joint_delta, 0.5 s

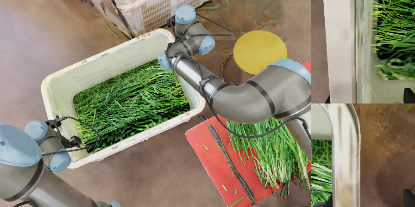R joints -62 -159 -50 -55 91 10, 826 -68 301, 10 6 -99, 31 -95 -2, 88. L joints -55 -121 -135 -16 94 17, 401 498 310, -4 3 -100, 31 -95 -4, 87. Camera 147 -21 1496, 33 9 -94, -10 -99 -13

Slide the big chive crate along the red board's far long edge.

R490512491505497493499 L491506493503489495499
